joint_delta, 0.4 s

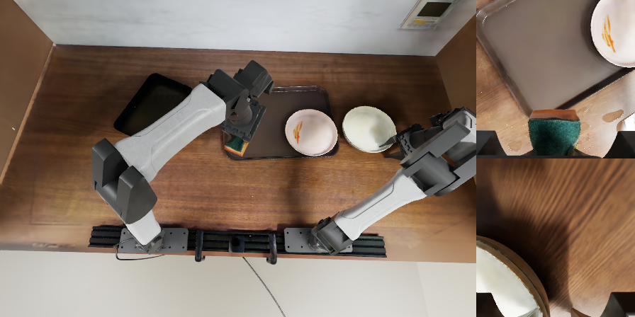R joints -51 131 100 -57 -17 11, 295 -520 19, 24 16 -96, -84 -46 -28, 38. L joints -42 104 96 -64 -2 -15, 270 -11 174, 25 -20 -95, -47 -88 6, 39. Camera -31 1 808, 35 -1 -94, 0 -100 1

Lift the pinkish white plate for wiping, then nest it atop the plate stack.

R508436531406493483499 L500500500500500500496
